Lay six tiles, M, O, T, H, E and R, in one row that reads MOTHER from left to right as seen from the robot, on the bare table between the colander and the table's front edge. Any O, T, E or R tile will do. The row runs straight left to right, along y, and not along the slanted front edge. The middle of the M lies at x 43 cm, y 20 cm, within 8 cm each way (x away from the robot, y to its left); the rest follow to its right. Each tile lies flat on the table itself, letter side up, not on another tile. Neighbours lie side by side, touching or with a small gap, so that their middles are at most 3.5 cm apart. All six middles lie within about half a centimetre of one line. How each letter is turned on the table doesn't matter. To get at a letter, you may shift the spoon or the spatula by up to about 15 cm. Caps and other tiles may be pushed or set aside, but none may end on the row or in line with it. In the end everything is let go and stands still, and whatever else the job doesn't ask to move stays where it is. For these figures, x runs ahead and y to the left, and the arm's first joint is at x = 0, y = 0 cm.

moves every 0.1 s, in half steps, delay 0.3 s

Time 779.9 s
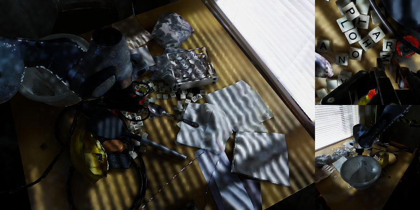C562 R470693351500600500401500516017e403560277

R461348347501504503490
R429376323501508503490
R387414318501514503490
R359440324504518502490
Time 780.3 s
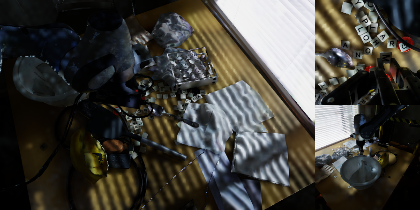C562 R474676345501600500402501519017e400551271

R335462346506524501490
R320472363507530499490
R304482395507534499490
R295490424508536497490
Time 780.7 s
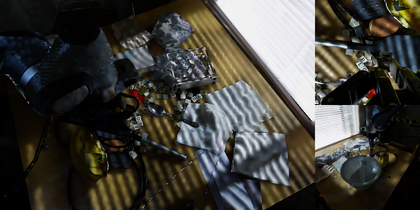C562 R462664319500600497404500528017e388532256

R290502466509536495490
R291510496509536495490
R300520522509534495490
R313526542506532496490
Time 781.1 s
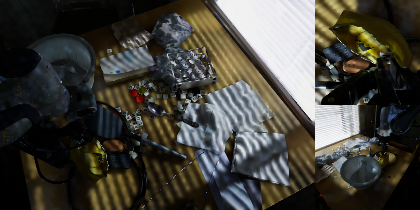C562 R435665307499600497410500544017e375523247

R327528558506528496490
R339528570506524496490
R358540580506516496490
R375552588505510498490
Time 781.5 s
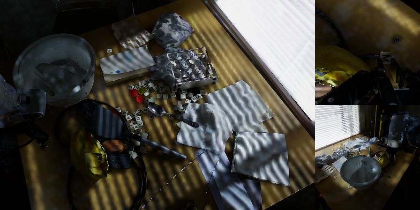C562 R406671314499600498419500558017e367521247

R405572580
R433584578
R463586562
R484582546
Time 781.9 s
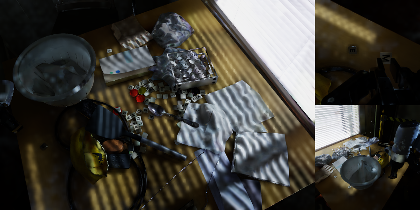C562 R387675325501600499422501563017e365523253

R498566530
R503550521
R503532517
R502520514
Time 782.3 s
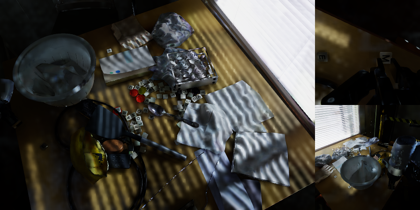C562 R379688332500600499423501564017e370530266

R499510511
R499502511
R498498508
R498494508
